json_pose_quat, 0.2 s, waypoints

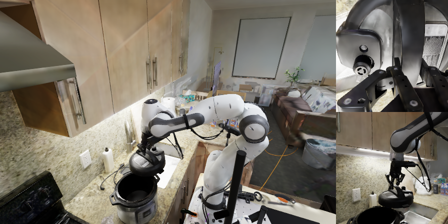R 408 10 477, 16 -6 -99, 34 94 0, 29. Camera -11 709 1081, 34 -86 -39, -93 -37 0
{"arm": {"position": [0.408, 0.010, 0.477], "rotation": [0.085, 0.174, 0.981, -0.017], "gripper": 0.029}}

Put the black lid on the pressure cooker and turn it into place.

{"arm": {"position": [0.407, 0.067, 0.479], "rotation": [0.087, 0.161, 0.983, -0.011], "gripper": 0.000}}
